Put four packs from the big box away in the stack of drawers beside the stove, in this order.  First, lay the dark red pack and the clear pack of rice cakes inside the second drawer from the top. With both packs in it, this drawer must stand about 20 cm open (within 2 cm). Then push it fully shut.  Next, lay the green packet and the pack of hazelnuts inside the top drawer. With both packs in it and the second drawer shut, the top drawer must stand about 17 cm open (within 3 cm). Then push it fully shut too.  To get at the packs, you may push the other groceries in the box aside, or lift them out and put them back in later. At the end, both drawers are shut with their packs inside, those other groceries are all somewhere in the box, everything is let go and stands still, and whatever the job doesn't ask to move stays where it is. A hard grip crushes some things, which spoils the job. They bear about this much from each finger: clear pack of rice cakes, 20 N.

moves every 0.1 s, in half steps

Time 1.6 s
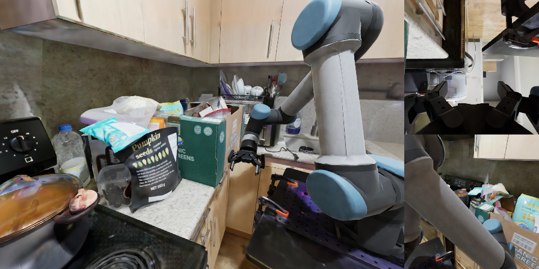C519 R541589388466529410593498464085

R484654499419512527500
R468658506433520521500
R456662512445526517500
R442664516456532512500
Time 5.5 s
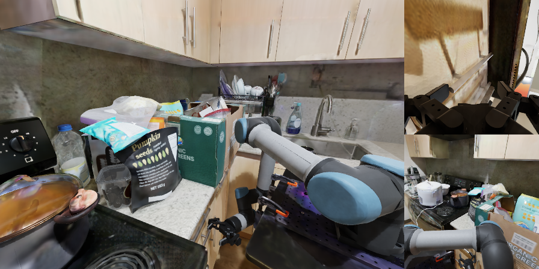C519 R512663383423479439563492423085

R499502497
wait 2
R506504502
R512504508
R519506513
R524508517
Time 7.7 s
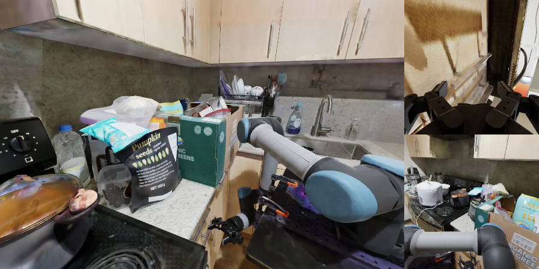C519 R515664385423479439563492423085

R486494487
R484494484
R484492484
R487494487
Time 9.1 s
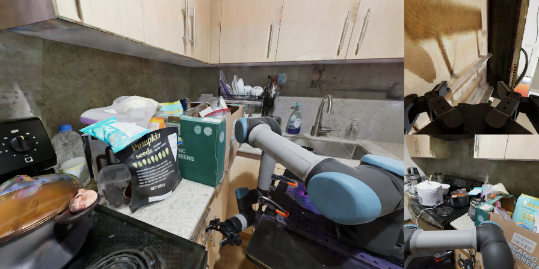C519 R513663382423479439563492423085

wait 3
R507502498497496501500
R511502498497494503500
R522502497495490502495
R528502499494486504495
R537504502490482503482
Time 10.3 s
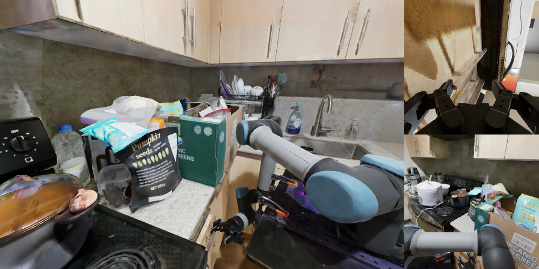C519 R520663383433473431573490432062

R565508495485486506478
R563508494488488504484
R561508500490492503488
R552506520499492502494
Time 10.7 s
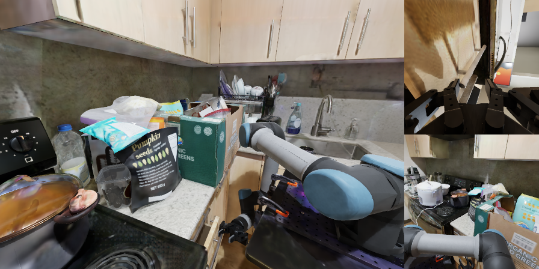C519 R527663383437468429577488437043

R546506539508492501495
R545500564515490499500
R545496585520490498500
R543490602522488497500
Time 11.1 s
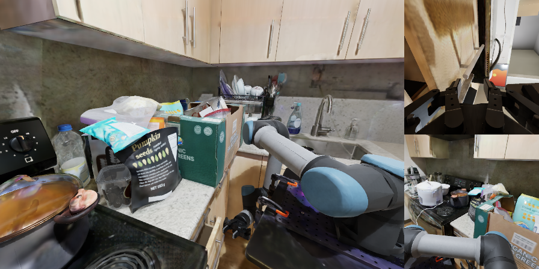C519 R532663389440471425579491440040

R542486612522488497500
R507480597522492499500
R473474579521498501500
R444470553518502502500
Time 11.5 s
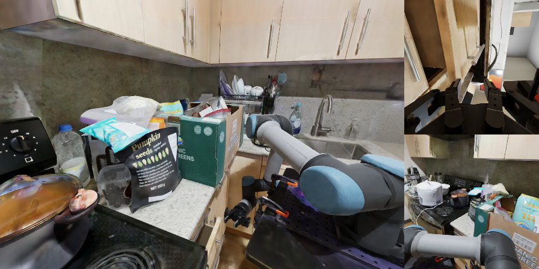C519 R534661401442478421581496442040

R426470530516504503500
R434476502511504504500
R445484481508502503500
R460492467
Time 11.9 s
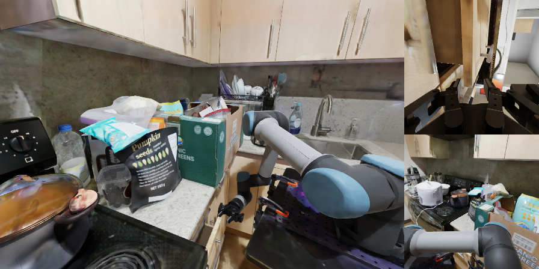C519 R526658402442482421580500441040

R470496458
R485498463
R497500472
R507500479
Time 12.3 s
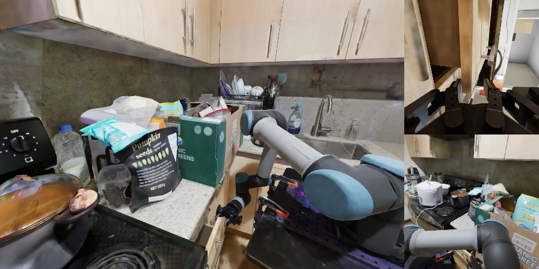C519 R524657398442482421580500441040

R514500484
R524500487500496500500
R532500486500494500500
R543502485500488500500
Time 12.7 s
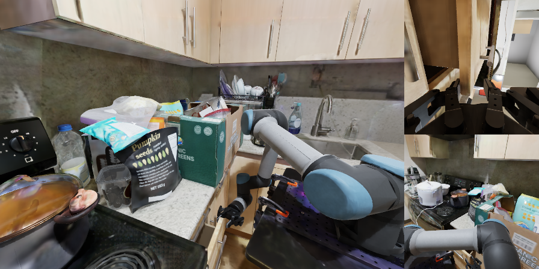C519 R526657396442482420581500441040

R553502482500484500500
R562502481500478500500
R566502480500476500500
R570502480500474500500
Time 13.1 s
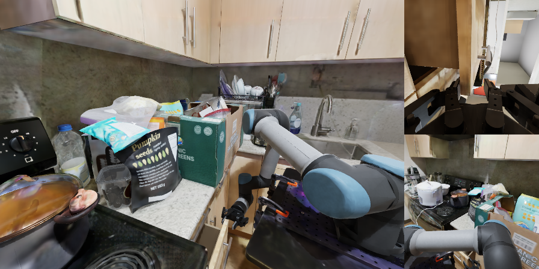C519 R532657394449482416585500448040

R572502481500472500500
R574502481500472500495
R574502481500472500495
R574502481500470500491
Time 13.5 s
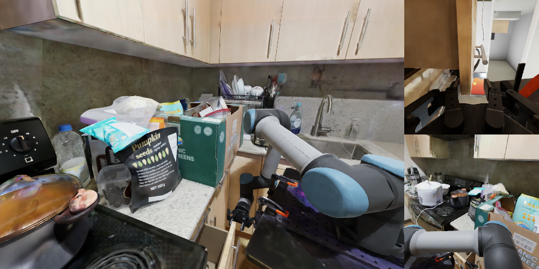C519 R541657391459482411591500458038

R574502481502470501491
R570502482500472500494
R567502483498474499495
R560502485496478501500
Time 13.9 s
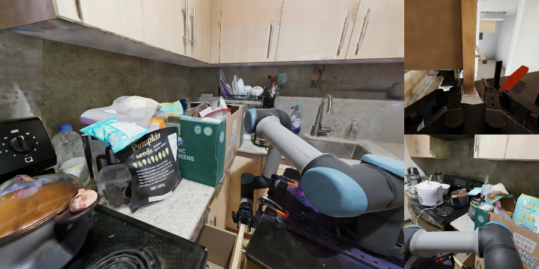C519 R549657389470482406595500469031

R553502487493480502500
R539502490493486502500
R526502492496490501500
R516504495497494501500
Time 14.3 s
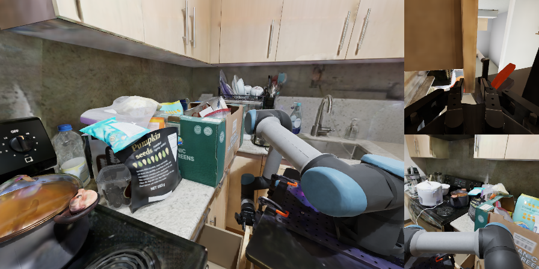C519 R554657387476480405597500476030

R510504497
R507504498
R504504499
R503504499
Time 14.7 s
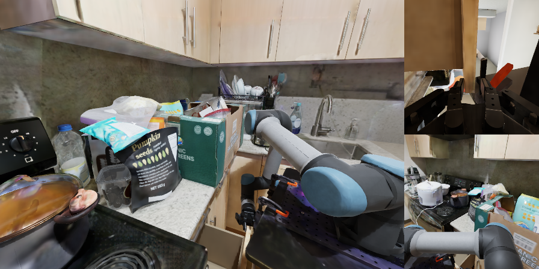C519 R554657387478479405597501477030

hold
hold
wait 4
R506500525
R513500549
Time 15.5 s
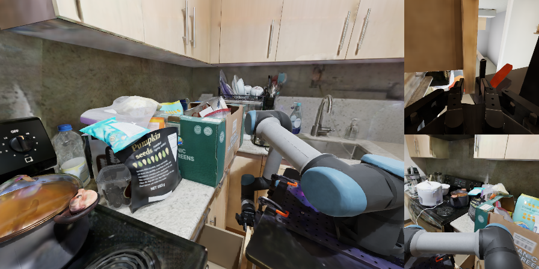C519 R555658388478479405597501477030

R512492570500502494500
R511482584501502490500
R480444582505506468500
R449408575509510448500
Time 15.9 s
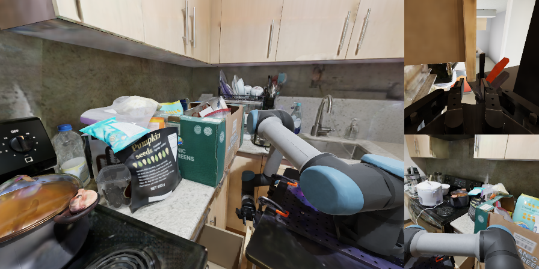C519 R555656396476481405597496476030

R425376565513514431500
R409354555517516419500
R411322520508512410512
R415298488495510403512
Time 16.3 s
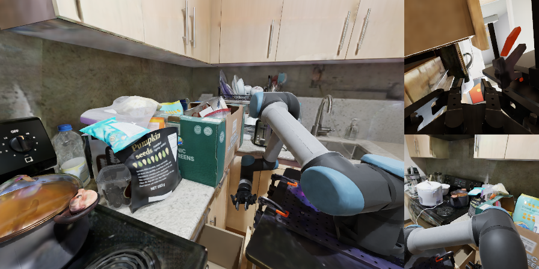C519 R546639403467495406589467470030

R426278456484508399525
R434268433478508399525
R441262418472506397527
R446258412470506397525
